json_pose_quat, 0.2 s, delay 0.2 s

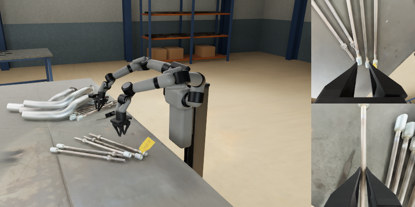R 460 -458 58, 36 23 -90, 50 -87 -2, 13. L 493 138 130, 0 0 -100, -93 -38 0, 29. Base. Camera 946 1417 795, -43 -83 -34, -89 46 0
{"right": {"position": [0.460, -0.458, 0.058], "rotation": [0.067, -0.944, -0.249, -0.208], "gripper": 0.013}, "left": {"position": [0.493, 0.138, 0.130], "rotation": [0.001, 0.830, -0.557, 0.001], "gripper": 0.029}, "base": [0.000, 0.000, 0.000]}

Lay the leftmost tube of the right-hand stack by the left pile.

{"right": {"position": [0.425, -0.363, 0.060], "rotation": [0.095, -0.894, -0.390, -0.200], "gripper": 0.000}, "left": {"rotation": [0.002, 0.830, -0.558, 0.000], "gripper": 0.030}}
